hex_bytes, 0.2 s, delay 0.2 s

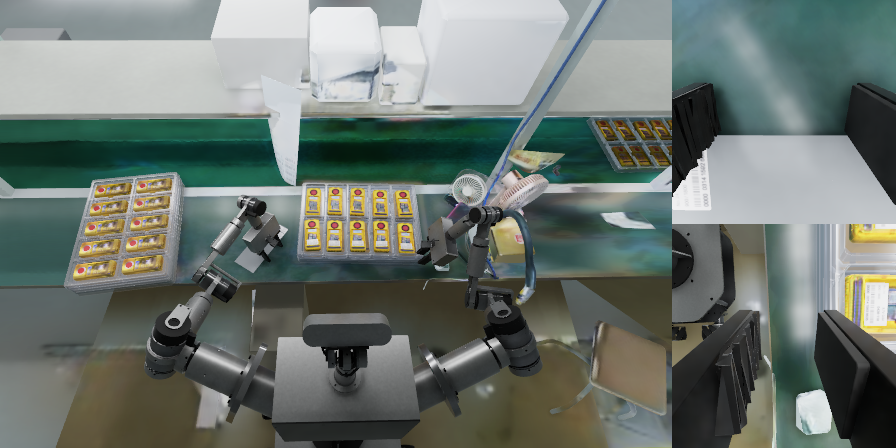R 328 1162 592, -35 94 1, 2 0 100, 30. L -239 1299 683, 22 97 -14, -53 0 -85, 71. Camera 1315, 1 85 53, 100 -1 0

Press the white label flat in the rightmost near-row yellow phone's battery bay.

80080080080080080097D7627F07DE8167FB7A1013
